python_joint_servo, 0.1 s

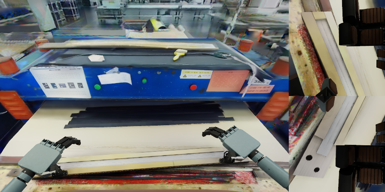R joints 93 -88 -56 -100 -100 -63 97, 399 -354 68, 6 0 -100, -100 -7 -6, 115, tips -77 -52 121, -110 -181 110, -87 -195 105, -14 -81 61, 5 -92 53. L joints -62 -114 -141 113 -101 -73 -70, 346 345 68, 5 1 -100, 100 7 5, 113, tips -79 58 117, -104 185 107, -79 197 103, -12 82 61, 8 92 53. Torso joints 187. Base. Camera 53 0 678, 77 -1 -63, 0 -100 0
right.servo_j([1.629, -1.529, -0.981, -1.748, -1.741, -1.104, 1.692])
right.gripper.move(0.115)
right.move_thumb(-0.077, -0.052, 0.121)
right.move_index(-0.110, -0.181, 0.110)
right.move_middle(-0.087, -0.195, 0.105)
right.move_ring(-0.014, -0.081, 0.061)
right.move_little(0.005, -0.092, 0.053)
left.servo_j([-1.074, -1.983, -2.459, 1.973, -1.763, -1.276, -1.213])
left.gripper.move(0.113)
left.move_thumb(-0.079, 0.058, 0.117)
left.move_index(-0.104, 0.185, 0.107)
left.move_middle(-0.079, 0.197, 0.103)
left.move_ring(-0.012, 0.082, 0.061)
left.move_little(0.008, 0.092, 0.053)
torso.move(0.187)
base.move(0.000, 0.000, 0.000)

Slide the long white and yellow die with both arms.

right.servo_j([1.606, -1.529, -0.972, -1.727, -1.709, -1.104, 1.645])
right.gripper.move(0.116)
right.move_thumb(-0.077, -0.051, 0.121)
right.move_ring(-0.014, -0.081, 0.062)
left.servo_j([-1.065, -1.985, -2.449, 1.935, -1.777, -1.276, -1.163])
left.gripper.move(0.114)
left.move_thumb(-0.079, 0.057, 0.118)
